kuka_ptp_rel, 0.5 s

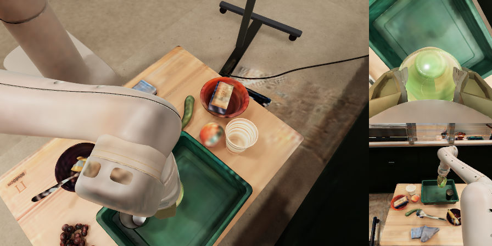R joints 2 57 39 38 -28 87 -27, 738 -109 214, 5 7 -100, 81 -59 0, 102. Camera 833 -151 719, -31 34 -89, 74 67 0

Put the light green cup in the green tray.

PTP_REL {A1 2.78, A2 14.35, A3 -10.95, A4 -19.61, A5 6.79, A6 1.35, A7 -7.47}
GRIP(61.3)
